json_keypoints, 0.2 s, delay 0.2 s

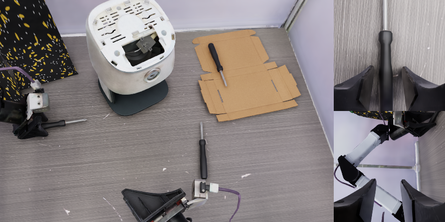R 156 29 200, 82 58 -1, 0 -2 -100, 34. L 403 288 19, 14 -73 -67, -98 -19 1, 43. Camera -2 2 866, 47 -7 -88, -3 -100 7
{"right": {"points": [58.3, -40.3, 201.9, 156.4, 29.5, 227.4, 156.4, 28.1, 173.0]}, "left": {"points": [387.0, 375.4, 99.0, 372.7, 281.5, 19.2, 434.2, 293.7, 18.5]}}

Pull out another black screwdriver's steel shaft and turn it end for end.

{"right": {"points": [58.3, -40.3, 201.8, 156.4, 29.5, 228.0, 156.4, 28.1, 172.3]}, "left": {"points": [385.3, 375.3, 95.0, 378.3, 282.8, 15.3, 424.9, 292.4, 14.2]}}
